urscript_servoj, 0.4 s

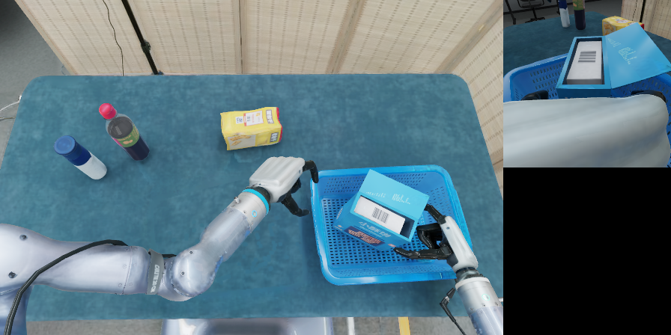R joints -19 -88 64 -94 -129 10 63, 362 -348 142, 36 89 -27, 92 -39 -7, 97, tips -19 73 136, -25 156 139, -30 78 90, -45 81 82, -56 79 62. L joints -84 -85 -32 -99 -6 50 34, 411 -126 220, -25 -79 -56, 95 -31 1, 63, tips 12 85 127, 28 137 141, 27 77 85, 41 83 72, 57 79 64. Camera 229 -7 838, 36 0 -93, 2 -100 1
servoj([-0.3291, -1.5315, 1.1251, -1.6428, -2.2491, 0.1664, 1.0959]) # right
rq_move(19) # right
set_thumb([-0.019, 0.073, 0.136]) # right
set_index([-0.025, 0.156, 0.139]) # right
set_middle([-0.030, 0.078, 0.090]) # right
set_ring([-0.045, 0.081, 0.082]) # right
set_little([-0.056, 0.079, 0.062]) # right
servoj([-1.4614, -1.4787, -0.5518, -1.7346, -0.1074, 0.8654, 0.5976]) # left
rq_move(101) # left
set_thumb([0.012, 0.085, 0.127]) # left
set_index([0.028, 0.137, 0.141]) # left
set_middle([0.027, 0.077, 0.085]) # left
set_ring([0.041, 0.083, 0.072]) # left
set_little([0.057, 0.079, 0.064]) # left

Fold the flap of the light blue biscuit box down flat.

servoj([-0.2740, -1.4116, 1.1393, -1.6757, -2.2446, 0.0847, 1.1057]) # right
rq_move(3) # right
set_index([-0.025, 0.155, 0.140]) # right
servoj([-1.3672, -1.3650, -0.5440, -1.8925, -0.0850, 0.9301, 0.5601]) # left
rq_move(84) # left
